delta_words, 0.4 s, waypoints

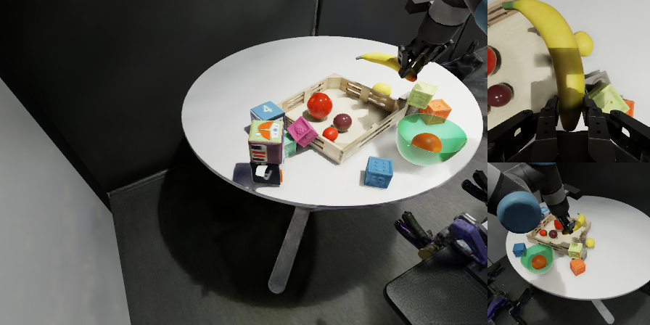R 410 393 678, -5 96 28, 98 0 18, 27. Camera 561, -7 72 69, 100 10 0

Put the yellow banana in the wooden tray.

R left 78 down 113 away 9 tipaway 0 close 26
